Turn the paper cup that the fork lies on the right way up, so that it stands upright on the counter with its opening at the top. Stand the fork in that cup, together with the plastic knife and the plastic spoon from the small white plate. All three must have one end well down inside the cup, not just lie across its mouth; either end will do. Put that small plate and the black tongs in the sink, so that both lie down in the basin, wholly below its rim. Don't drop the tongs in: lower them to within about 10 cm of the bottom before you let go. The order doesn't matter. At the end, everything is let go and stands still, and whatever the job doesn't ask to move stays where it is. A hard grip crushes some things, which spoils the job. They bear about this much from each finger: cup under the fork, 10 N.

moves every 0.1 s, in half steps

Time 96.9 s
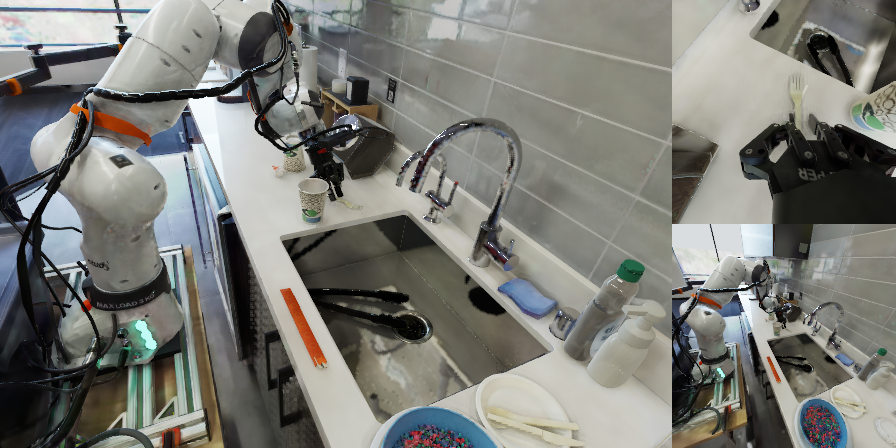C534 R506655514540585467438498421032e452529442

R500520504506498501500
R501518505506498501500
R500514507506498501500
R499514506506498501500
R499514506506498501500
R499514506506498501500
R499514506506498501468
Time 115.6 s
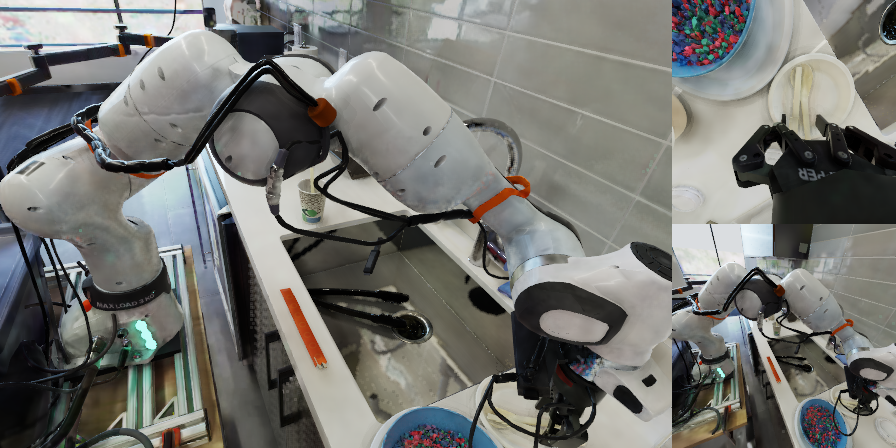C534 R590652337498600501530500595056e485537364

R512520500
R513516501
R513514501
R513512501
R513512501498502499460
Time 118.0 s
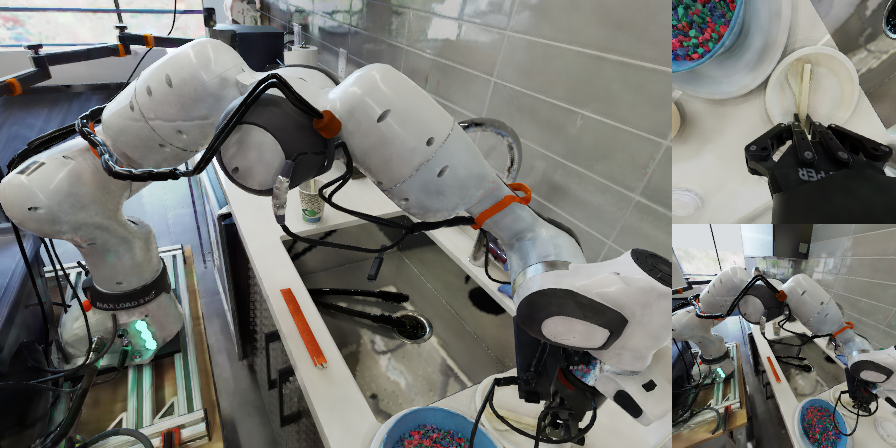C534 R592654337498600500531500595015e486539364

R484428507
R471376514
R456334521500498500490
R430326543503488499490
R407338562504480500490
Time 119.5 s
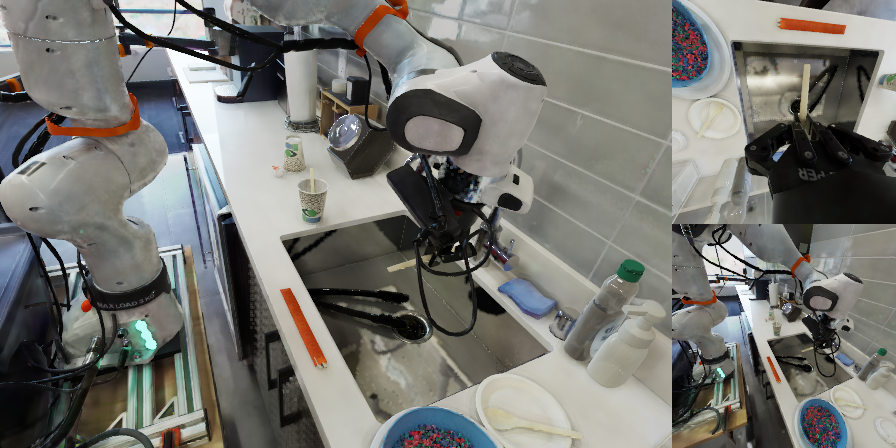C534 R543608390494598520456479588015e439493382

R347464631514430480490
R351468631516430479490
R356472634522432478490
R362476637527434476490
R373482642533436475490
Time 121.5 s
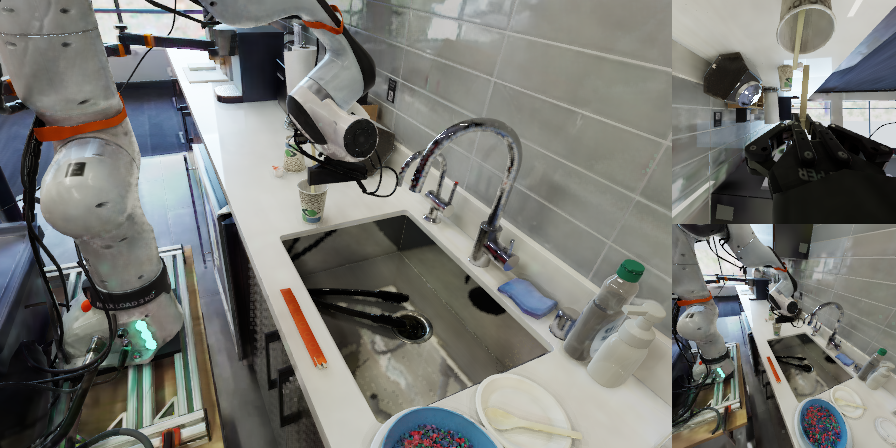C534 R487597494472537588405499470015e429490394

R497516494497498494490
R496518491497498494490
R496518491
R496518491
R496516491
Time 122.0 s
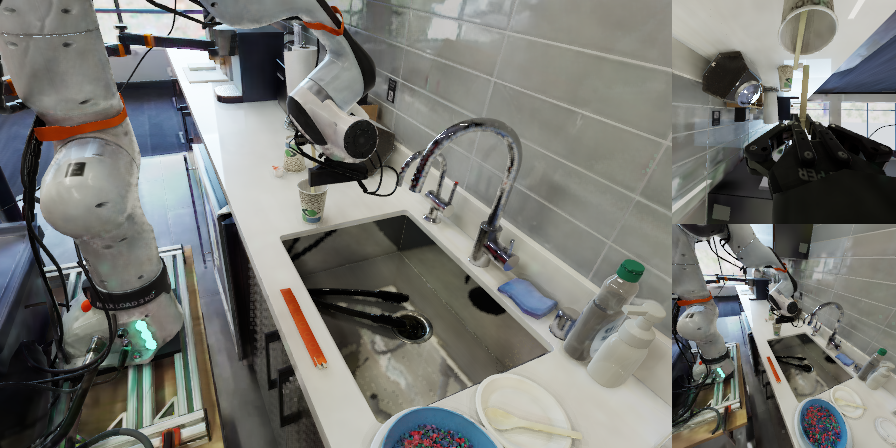C534 R486598494471538588405501469015e430490394

R498512492
R500508493
R500502496
hold
hold
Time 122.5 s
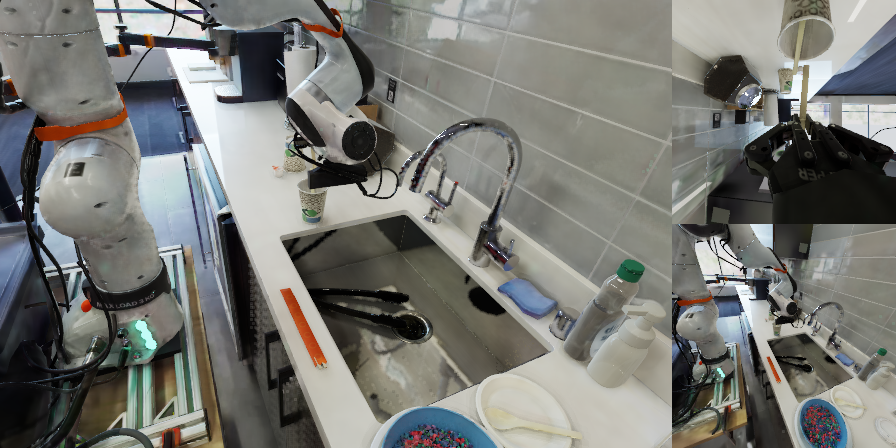C534 R486599493472539588405501469015e430490394

hold
hold
hold
hold
hold
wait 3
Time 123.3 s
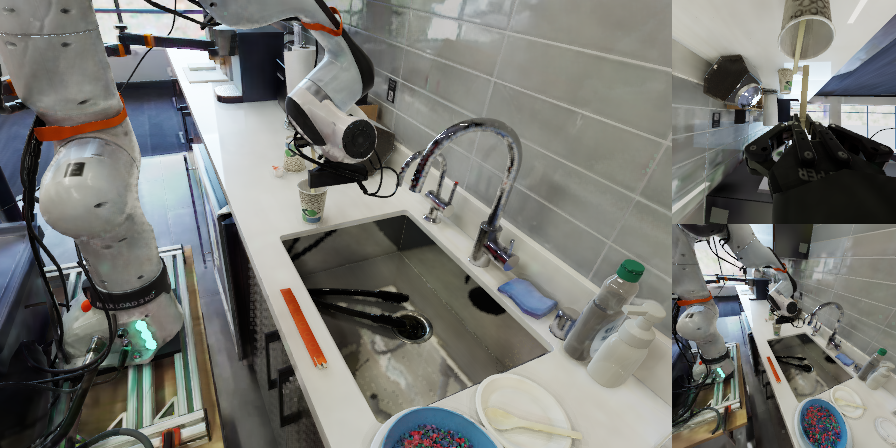C534 R486599493472539588405501469015e430490394

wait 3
R498522499
R500544500
R500572500
R502596504
R507610508
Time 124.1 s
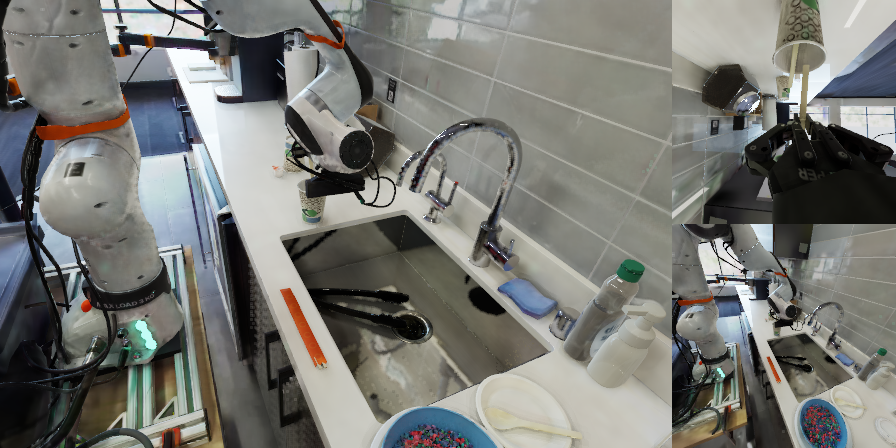C534 R485607491471541586405500469015e434492396

R509616512
R513610517
R519602520506502501490
R520580521506502501490
R522560522505504499490
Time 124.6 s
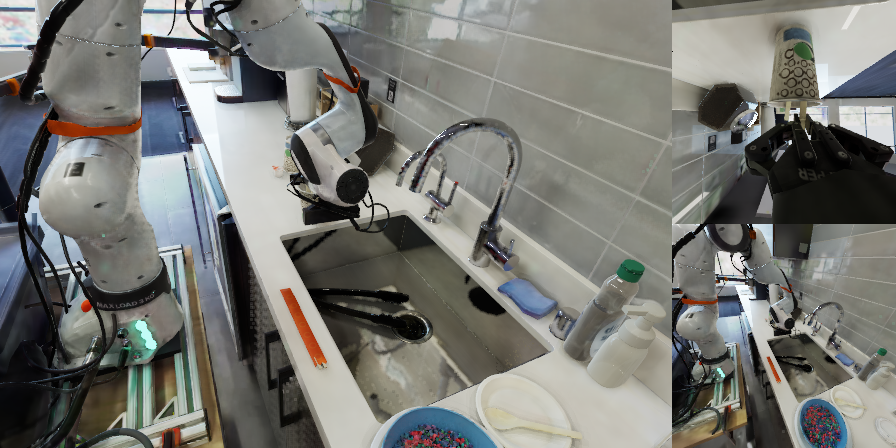C534 R483624491470541586405498468015e447497400

R521538519505504499490
R520522518505504496490
R518512517505502496514
R517508514505502496511
R514508515504502498511
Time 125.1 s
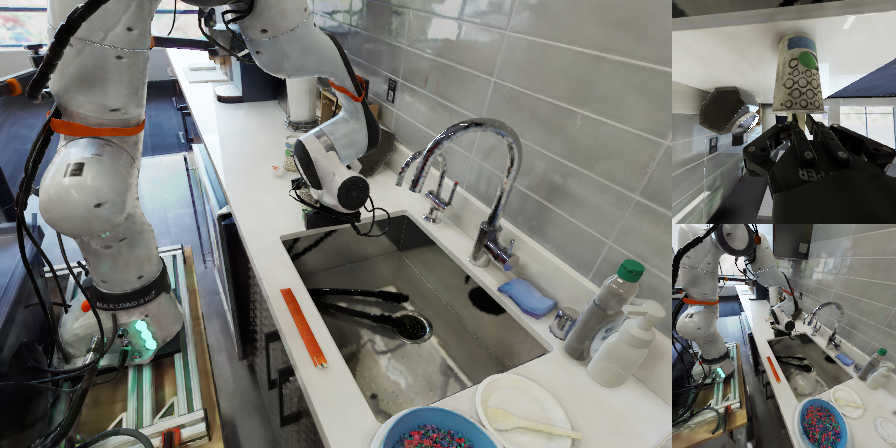C534 R485627491471540587405499468024e451500401

R513510514
R512512511
R508510509
R503508506
R502504504
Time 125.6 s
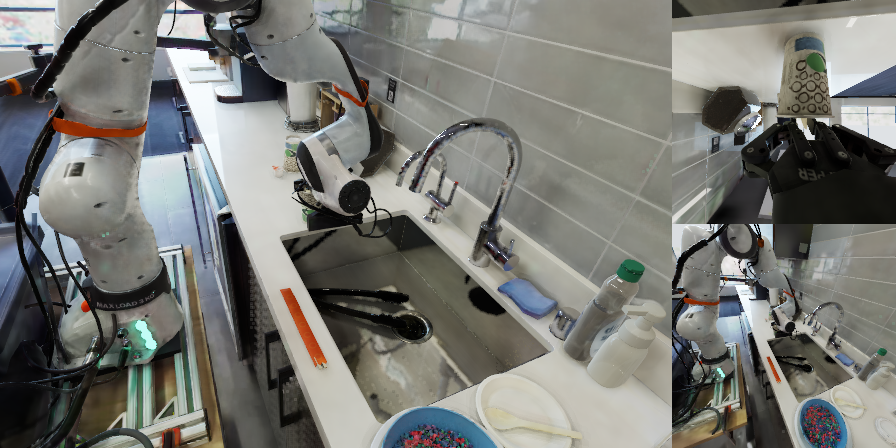C534 R486628493472539588405500469026e453501402

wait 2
R498496499
R497496498
R497496498
R497498498
R497496498
R497496498
R499496497
R499496497
R499496497
R498498496
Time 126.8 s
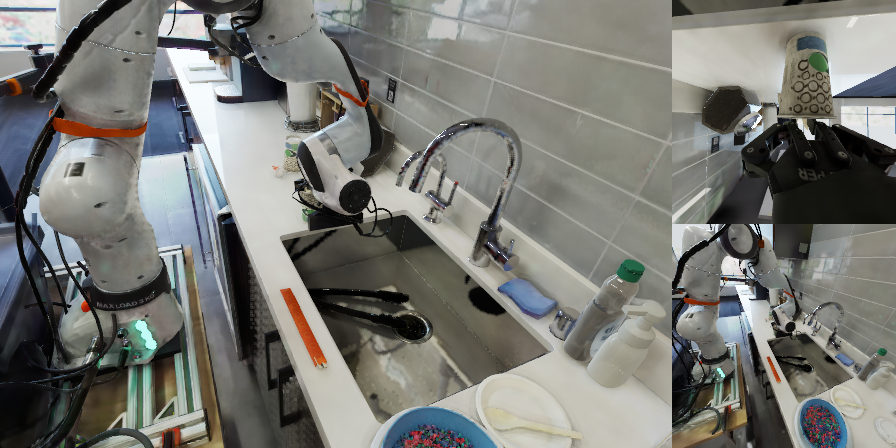C534 R486628493472539588405500469026e453501402

R498498496
R498500496
R498500496
hold
hold
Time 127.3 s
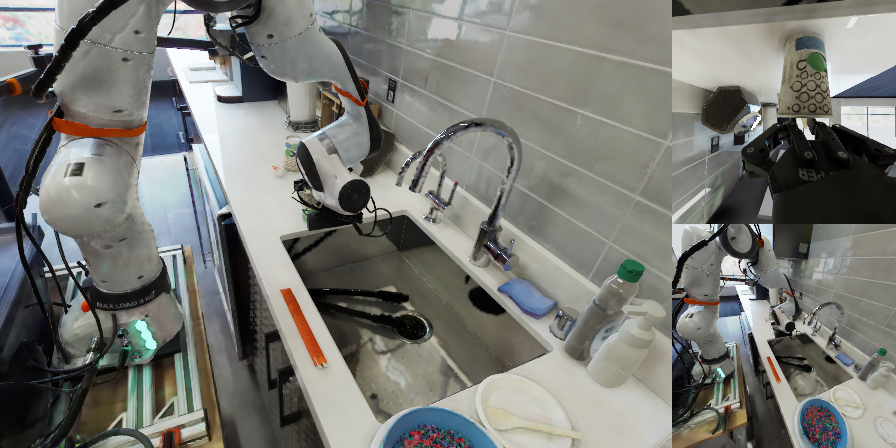C534 R486628493472539587405500469026e452500402

R504476484
R511452469
R520418440496504500500
R524392417493504500500
R532398384473514503510
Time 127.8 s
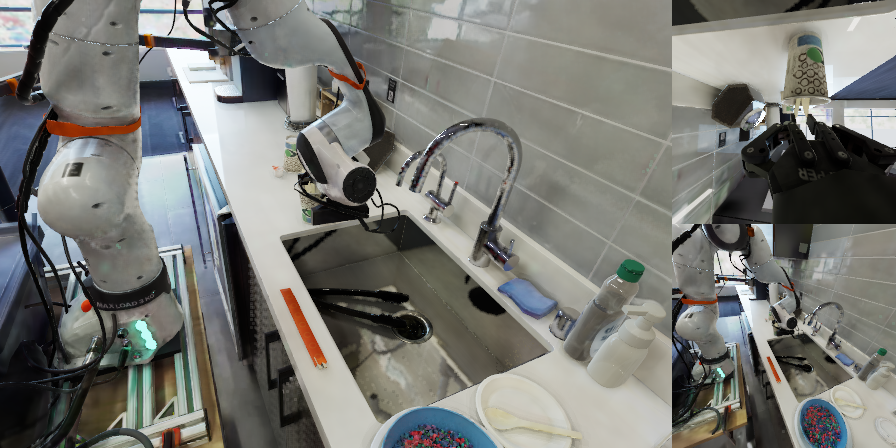C534 R491620486475543587404500472027e444496398

R536416361454522504510
R537440346435530504508
R539456340425536503500
R539466338420540503500
R543472336418542502500
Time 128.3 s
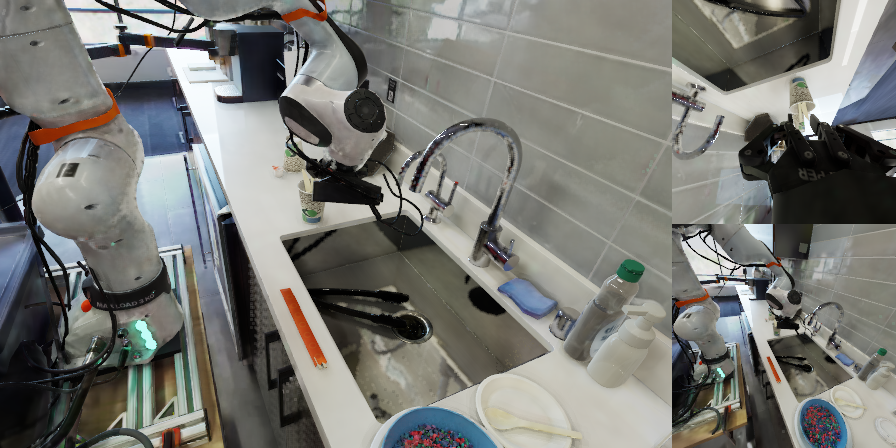C534 R501610458489576564401491494036e419488389

R549478337422544504500
R556484338424544505500
R564494341429548508500
R574502342435550509500
R587508347446554510500
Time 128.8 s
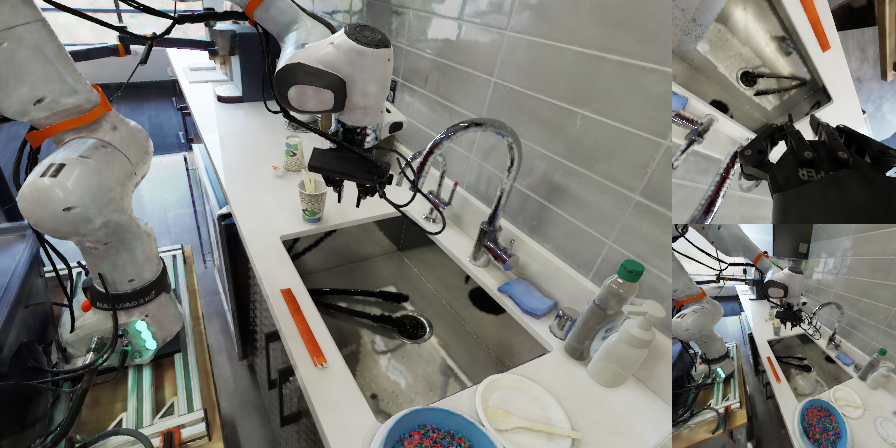C534 R511606427501597524404494529036e408488389

R597514350454558513500
R608524355463562513500
R617532360471564514500
R627544363480568514500
R636550363489570512500
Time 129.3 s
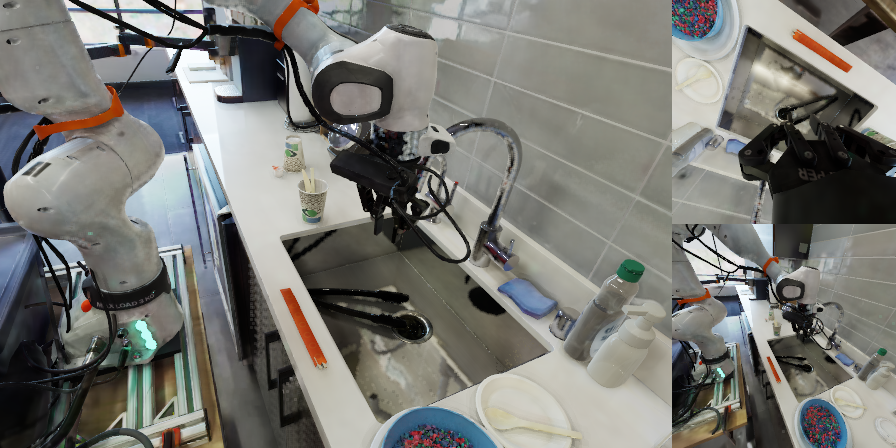C534 R529607399504600501425502566036e421489388

R645558364496574511500
R651564361499576511500
R655568358501578510500
R658570357501578510500
R656572356501578510500
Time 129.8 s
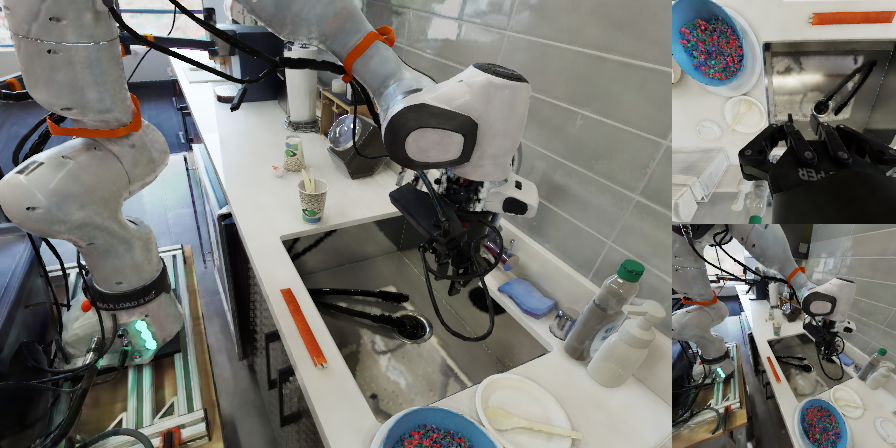C534 R554614374503600500466501594036e445495379

R652572354500578512500
R648574354500578512500e661616449
R647574351499578513500e657632451
R646590365499564513500
R648606382502550513500
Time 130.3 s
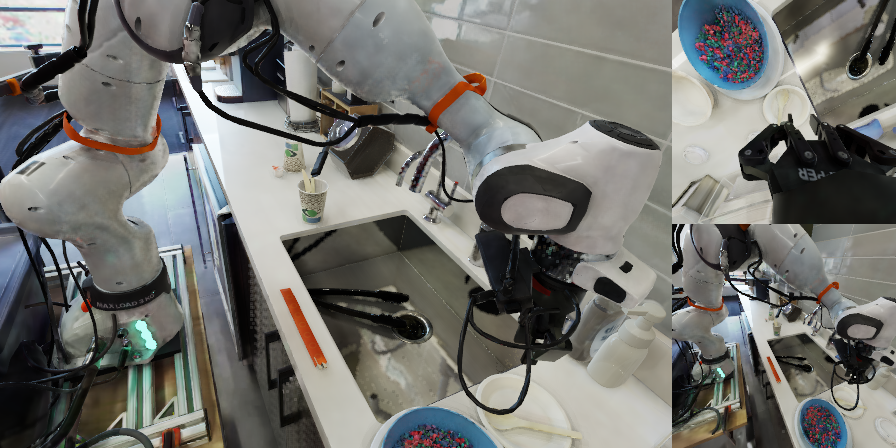C534 R579622347503600499513501599036e468511370

R627610411503530511500
R606610432503516511500
R566586457503508511500
R538560473501504510500
R515538481501502510500
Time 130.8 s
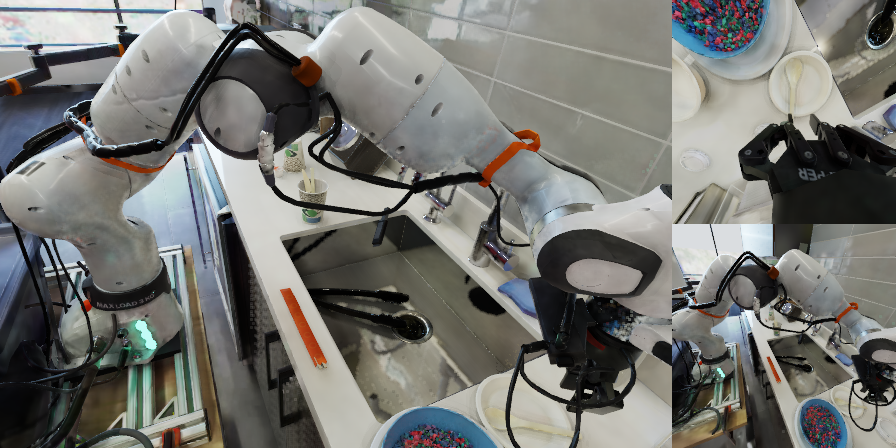C534 R595634339502600499522500598036e482531366

R502526485501502510500
R494522487501502510500
R491526488501502510500
R494526487500502507500
R499520490
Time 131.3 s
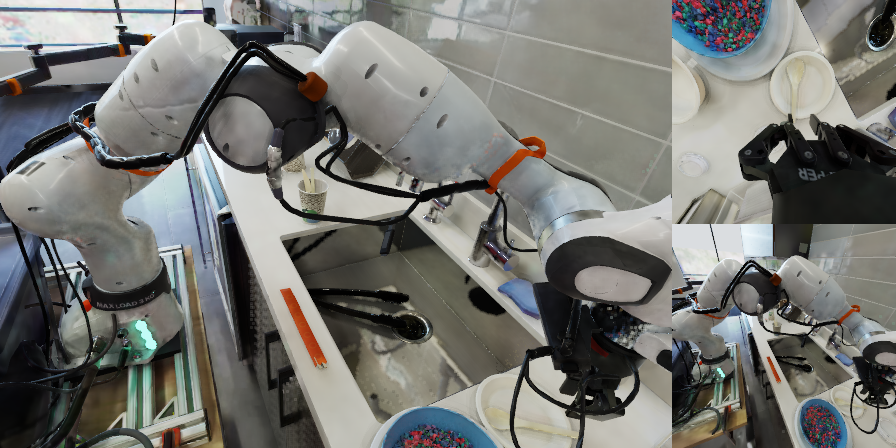C534 R595637338498600500522501597036e484534365

R502508492
R502498497
R501492498
R498492499
R497494501
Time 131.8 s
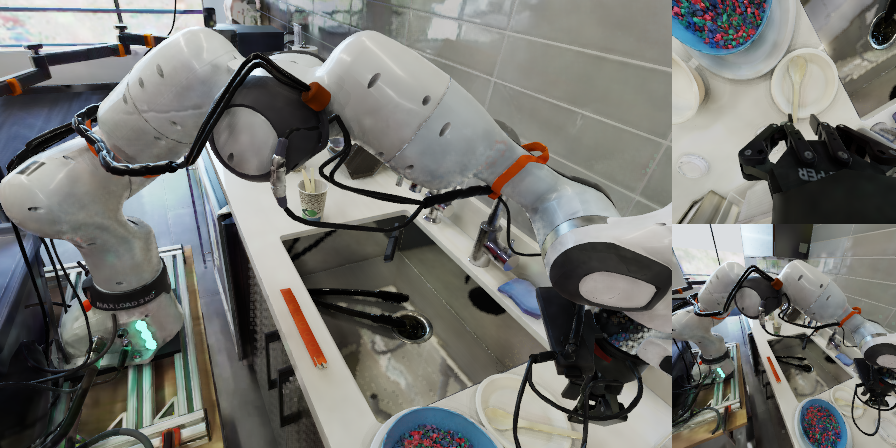C534 R596637337498600500523501597036e485536365

R495498501
R495498501
R495498501
R495498501
R495498501
R495498501
R495498501
R495498501
R495498501
R496498502
hold
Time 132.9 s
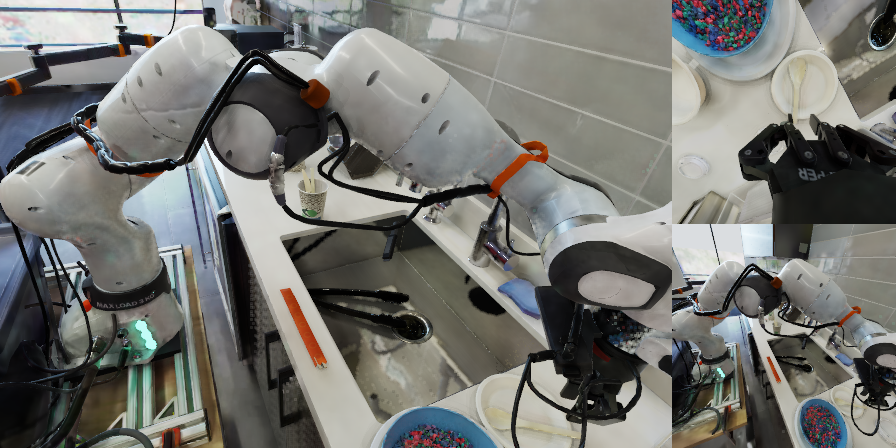C534 R595637337498600500523501597036e484536365

hold
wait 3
R504502500
R499514502
R492528502
R485550503
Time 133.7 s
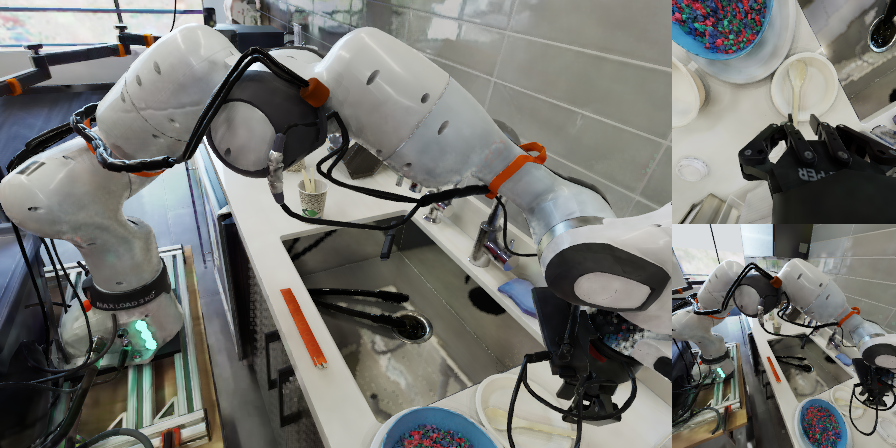C534 R594639337497600500523501597036e484535365

R482560503501498498500
R485552503
R487548502
R495542501
R500534500
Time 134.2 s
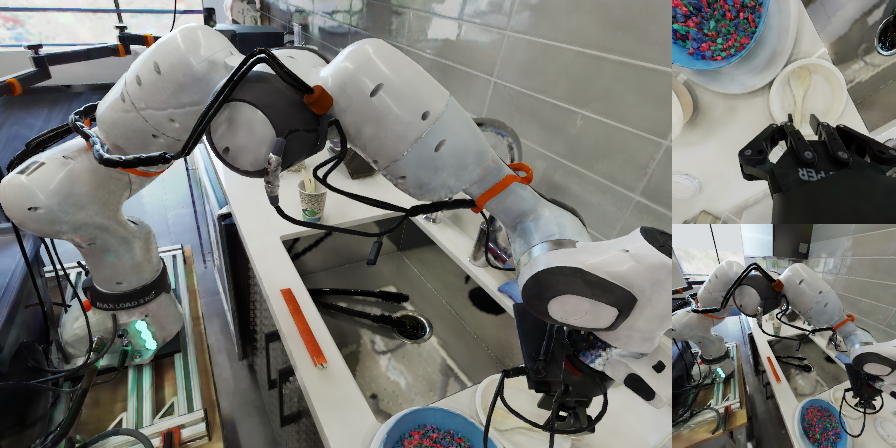C534 R590648338496600500523501597036e484535365

R504532498
R508530498
R511530497
R514526496
R514526496
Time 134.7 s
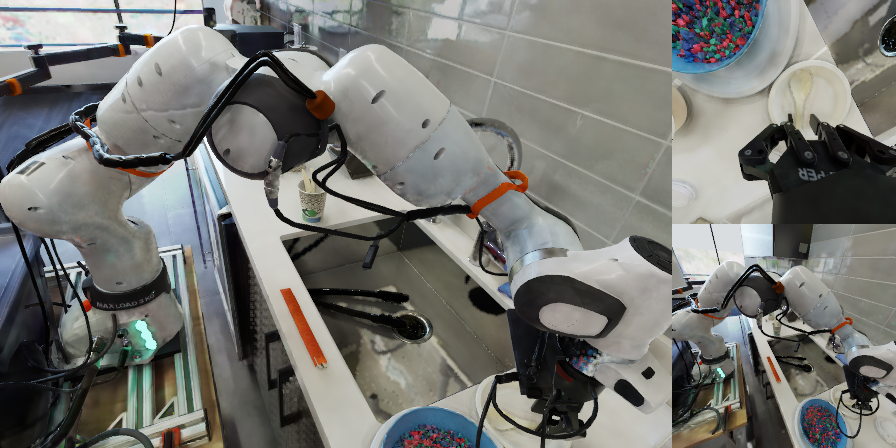C534 R588651338496600500523501597036e485536365

R514528496
R514528496
R515526495
R515524495
R515518495
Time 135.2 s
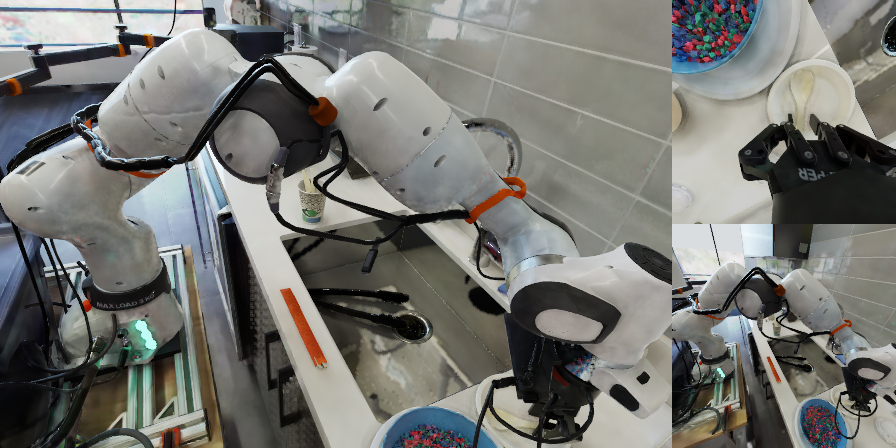C534 R588653338496600500523501597036e485537365

R516516496
R516514496
R516512496
R516512496500496496464
R516512496500496496464
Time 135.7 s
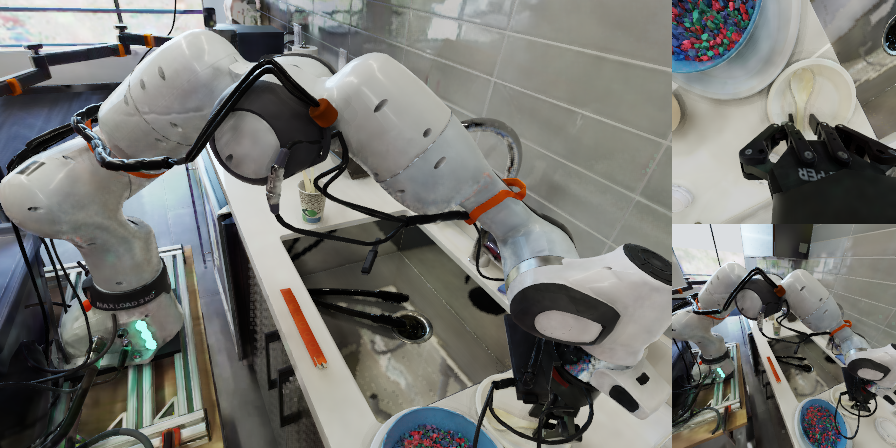C534 R589654338497600500523501597029e485537365

R514512496499496497467
R512510495501496498476
R509504496500498500485
R506502497500498500490
R504502498500498500490
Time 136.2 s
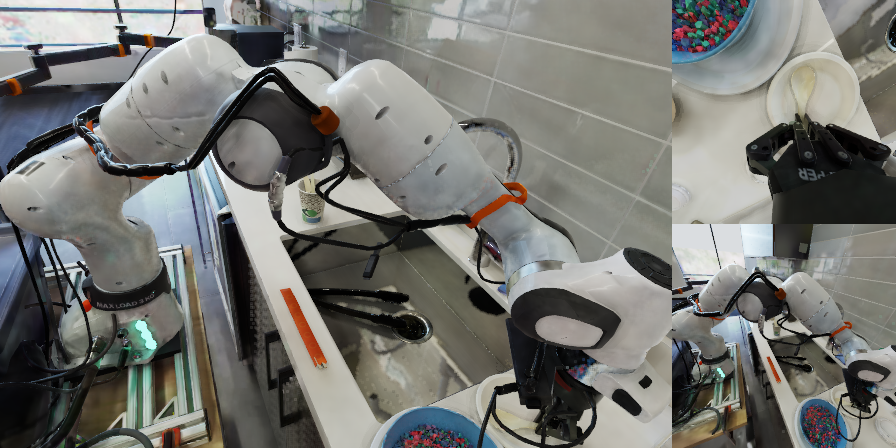C534 R590655338498600500522500598011e486539364

R500504500499498502490
hold
R496502500
R495502501
R495502501
R495502501
R495502501
R495502501
R495502501
R495502501
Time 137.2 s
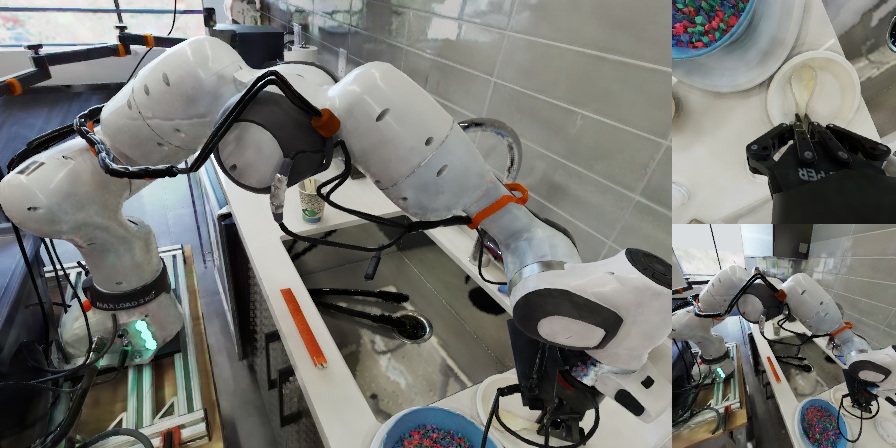C534 R591655338498600500521501598011e486539364

R495502501
R495502501
R495502501
R488468505
R482434508
R470380513
R460328518
R437308538502492497490
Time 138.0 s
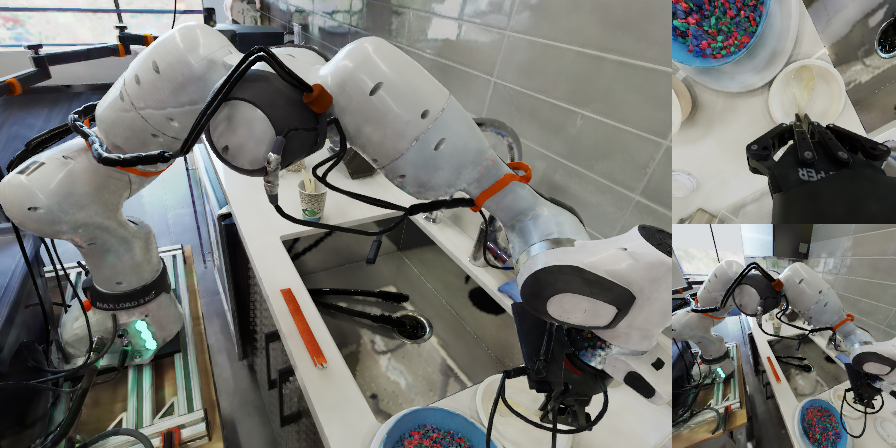C534 R590643339497600500520501598011e483532365

R417310556505484496490
R386346587509468496490
R364382609512458495490
R346414628515448495490
R336430637517442494490
